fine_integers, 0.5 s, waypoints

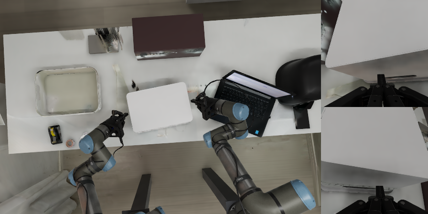R 680 -79 128, 27 62 -73, 90 11 43, 0. L 640 297 126, 41 -55 -73, -90 -10 -42, 0. Camera 611 111 1552, 4 -1 -100, -9 -100 0
68022,-7942,12753,-16882,-22011,-10575,21,63993,29735,12649,19741,-20379,11077,0

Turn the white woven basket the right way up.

67974,-7724,11887,-16884,-22013,-10570,37,63889,29438,11715,19719,-20361,11021,0
